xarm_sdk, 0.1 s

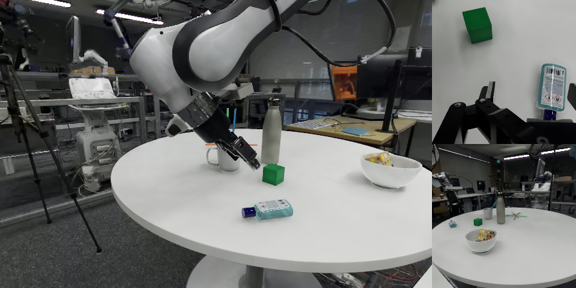R 481 276 116, -10 -67 -73, -99 11 3, 85. Camera 80 622 305, 81 -52 -26, -54 -84 1
arm.set_servo_cartesian([481.3, 275.8, 116.0, 177.8, -42.7, -94.9])
arm.set_gripper_position(824)

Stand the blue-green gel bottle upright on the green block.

arm.set_servo_cartesian([445.4, 285.7, 100.9, 179.6, -41.3, -104.2])
